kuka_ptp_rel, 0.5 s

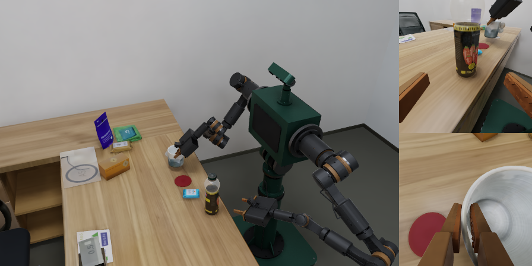R joints 128 -93 35 112 -11 -120 -119, 455 -263 116, 65 -17 -74, -26 -97 0, 7. L joints -61 -39 144 -147 41 20 -44, 306 203 124, 56 -79 -25, -82 -58 1, 72. Base. Head 0 48. Camera 910 1210 1314, -31 -77 -56, -93 37 0

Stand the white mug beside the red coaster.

R: PTP_REL {A1 -2.25, A2 1.17, A3 -0.93, A4 -1.39, A5 -0.80, A6 3.04, A7 1.24}
R: GRIP(0.0)
